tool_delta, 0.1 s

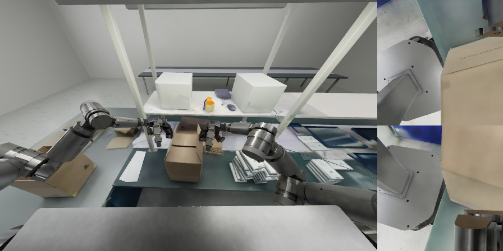R 109 455 372, -38 76 -53, -15 -61 -77, 121, tips -60 -29 152, -100 -166 147, -78 -190 142, -5 -90 65. L -155 453 394, 28 71 -65, 6 66 75, 124, tips -62 49 146, -92 187 127, -70 214 122, -11 105 32. Base. Camera 860, 0 65 76, 100 0 0

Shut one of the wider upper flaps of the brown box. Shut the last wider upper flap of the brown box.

R491497506501502497503t500499500m500501500r500500500 L492504504499502503501t499501500i500500500r500500500 B500500500
